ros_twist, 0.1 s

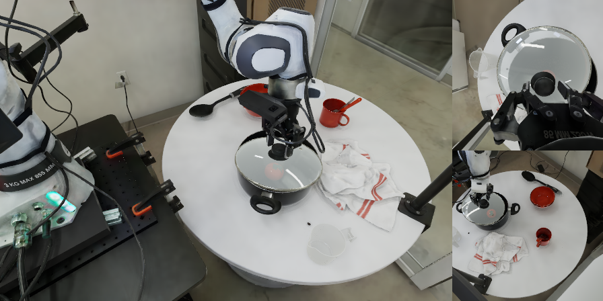R 516 -157 158, -13 -18 -97, 0 98 -18, 66. Camera 141 -474 690, 36 56 -75, 82 -56 -3

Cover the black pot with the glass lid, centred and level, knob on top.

twist: {linear: {x: 0.000, y: 0.000, z: 0.000}, angular: {x: 0.00, y: 0.00, z: 0.00}}
gripper: {position: 0.025}
